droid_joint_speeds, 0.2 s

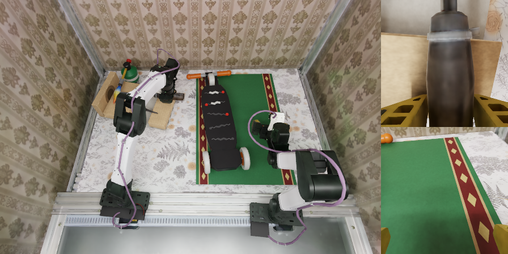R joints 5 89 20 43 5 4, 377 -287 82, 90 -2 -43, -2 -100 -1, 93. L joints -16 135 117 -57 -12 -103, 508 200 65, 29 13 -95, 96 -2 29, 37. Camera -149 -9 938, 48 7 -87, 10 -99 -3

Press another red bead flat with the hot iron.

[0.00, 0.00, 0.00, 0.00, 0.00, 0.00, 0.00, -0.19, -0.32, -0.10, 0.00, 0.04, 0.07, 1.00]
